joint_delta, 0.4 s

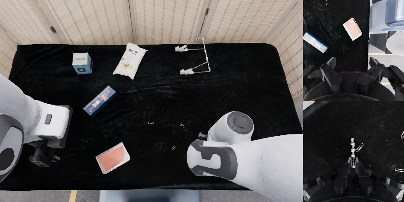R joints 4 11 -3 -159 3 170 160, 380 -252 20, 0 0 -100, 46 89 0, 10. L joints 1 -39 -1 -154 0 112 45, 324 249 301, -4 1 -100, -100 0 4, 85. Camera 218 -27 844, 40 3 -91, 3 -100 -2

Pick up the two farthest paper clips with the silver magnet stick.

R545500512608476389442490
